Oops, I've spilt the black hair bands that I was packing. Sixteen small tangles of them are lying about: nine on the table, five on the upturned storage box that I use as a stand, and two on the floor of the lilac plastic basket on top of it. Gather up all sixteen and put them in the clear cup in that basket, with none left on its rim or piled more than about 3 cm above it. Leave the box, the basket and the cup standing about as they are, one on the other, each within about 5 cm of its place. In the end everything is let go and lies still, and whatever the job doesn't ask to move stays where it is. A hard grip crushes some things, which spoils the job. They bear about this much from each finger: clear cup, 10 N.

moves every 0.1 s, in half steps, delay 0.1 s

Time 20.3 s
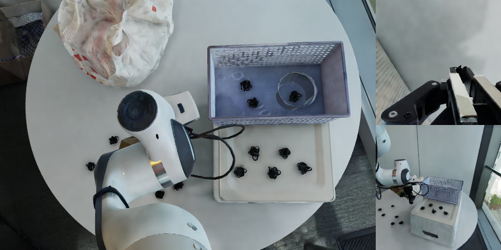C578 R474710293505599511408500539016e495578192

R515322488492498506490
R521322495492498506490
R533330503491496507490
R539336509491496507490
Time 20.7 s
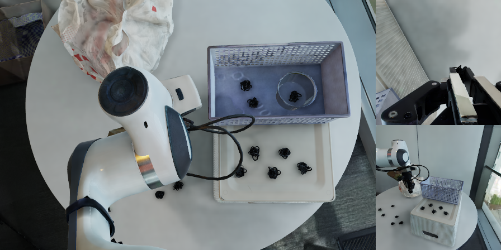C578 R478682292506599510409502541016e497570179

R547354516490494509490
R555368519488494509490
R570394524488494509490
R582414531490494509490
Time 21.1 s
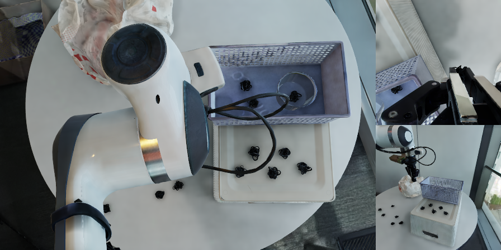C578 R489660294506600507409502541016e499566173

R602446536490494509490
R614470538490494509490
R623498541490494511490
R628520547490494511490
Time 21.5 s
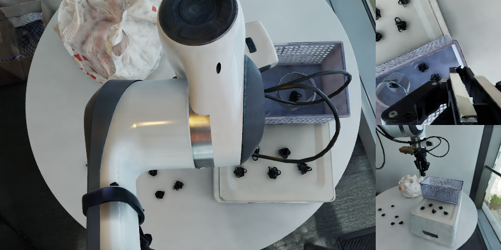C578 R508652296506600506409503542016e503567174

R631540550490494511490
R630552554492492512490
R621562553492492512490
R613568552494492511490
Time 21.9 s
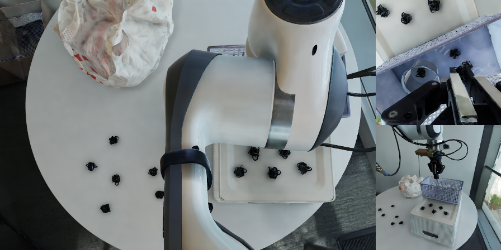C578 R531657299505600503409503542016e508570180

R596576553494494511490
R583580552496494511490
R559584550499494510490
R542586549500494511490
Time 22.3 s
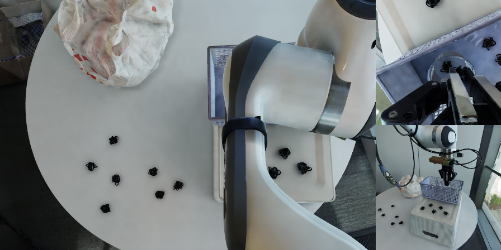C578 R546668302504600499409504542016e513576188

R519580543501494509490
R504574537501494509490
R494556534504494508490
R492544529504494508490
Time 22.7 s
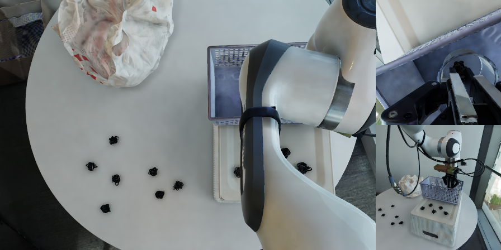C578 R550679304503600498409504541016e516580193

R490530524504494508514
R487522519504494508510
R486516516504494508510
R486514516502494507500
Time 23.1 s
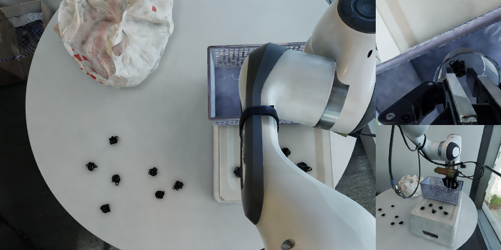C578 R550681304503600499409504541026e516581194

R486514516502494507500
R486512516502494507500
R486512516501494509500
R486512516502494507500
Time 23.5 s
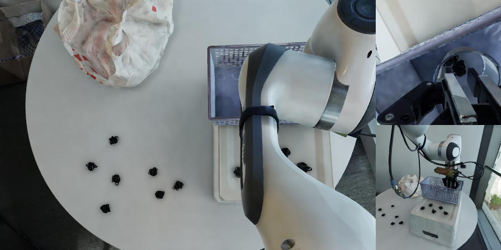C578 R549681305503600499409503541026e516581194

R488512515502496507500
R493510514
R497504514
R500500511
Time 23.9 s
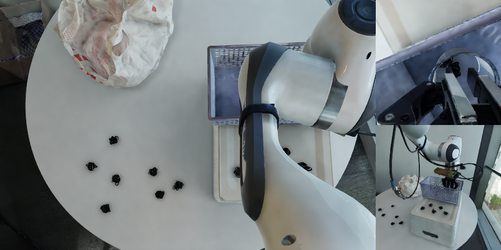C578 R548683306500600499408500539026e516582195

R502498507
R501498503
hold
hold
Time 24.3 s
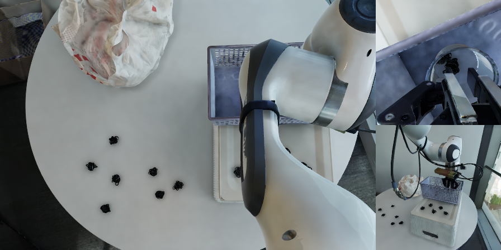C578 R548683307500600500408500539026e516583195

hold
R501500496
R501500496
R501500496
R501500496
R501500496
R501500496
R498482493
R497464490
R488432485
R478404478
R461384467
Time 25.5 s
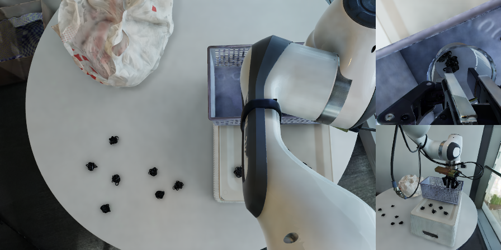C578 R548678307500600500408500539026e516581194

R447376458
R431384444500502500514
R420398432499502497513
R411428410499502497511
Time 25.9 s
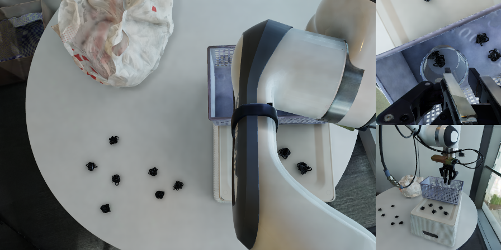C578 R540660303499600500407499538038e513575186

R405450391
R404480373
R406498363499504496500
R405526365501504496500
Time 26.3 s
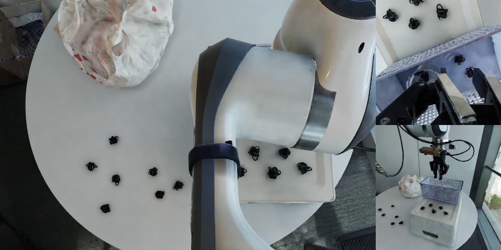C578 R526654291498600498407499537040e508568175

R407546372504504495500
R407572385504504495500
R408590394504504495500
R410610407504504495500
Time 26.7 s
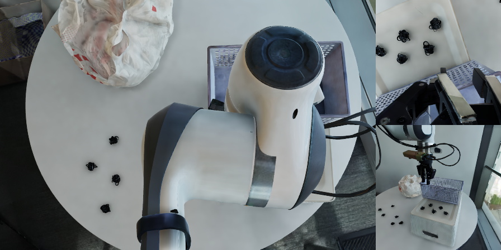C578 R511662277498600498407499537040e504563164

R413622417505504498500
R418632427505504498500
R420636432505506498500
R424638438505506498500
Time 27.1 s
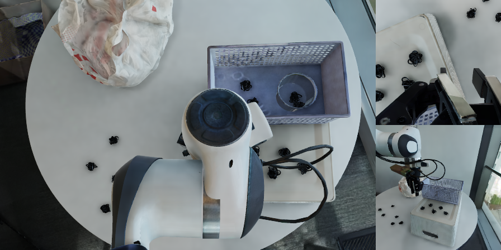C578 R498681267499600498407500537040e501562162

R424644444505504498500
R430648450
R435650456
R443646463
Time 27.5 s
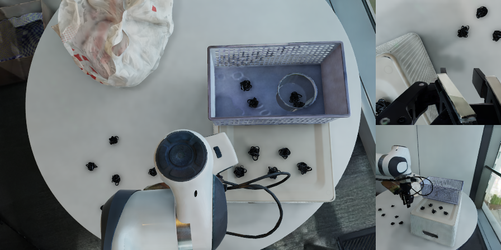C578 R486701260498600499408499538040e500564168

R448640467
R456628474
R460618480
R475596487
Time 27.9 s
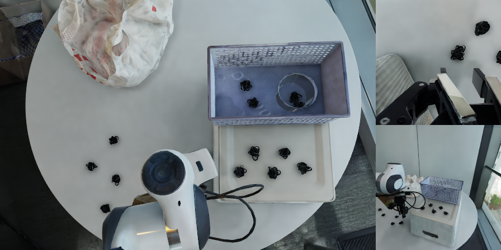C578 R479720256499600498408499539040e498570180

R488578492
R499552496
R503534497
R503518499
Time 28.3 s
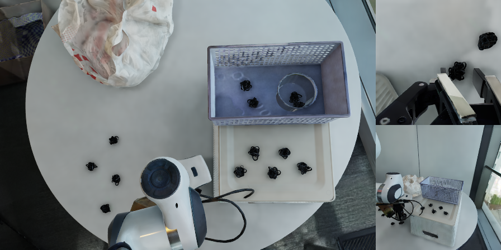C578 R478730255498600498408499539040e497574187

R501508498
R501504498
hold
hold
hold
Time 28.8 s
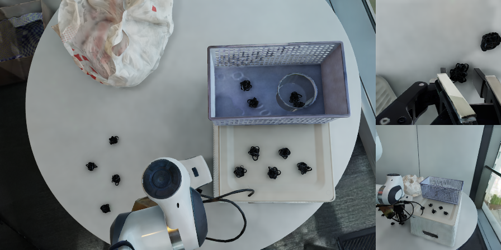C578 R478731255499600499408499539040e497575188

R499502496
R500502494
R501502492
R502500494
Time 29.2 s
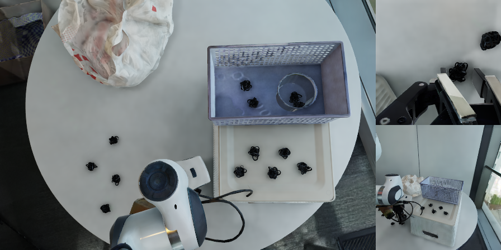C578 R477731255500600500408500539040e496575188

R501500496
hold
hold
hold
R500498500500500500460
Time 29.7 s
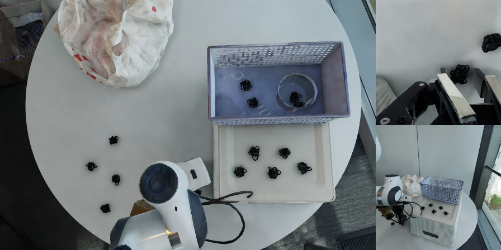C578 R478732254500600500408500539040e496575188

R500498500500500500460
R500498500500500500463
R500498500500500500473
R500498500500500500483
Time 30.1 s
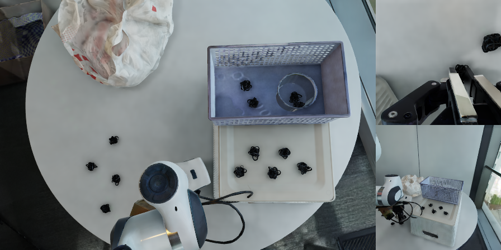C578 R478732254500600500408500539010e496575188

R501498498500500500490
R501498498500500500490
R501482498500500500490
R501466498
R513428505
R525396509
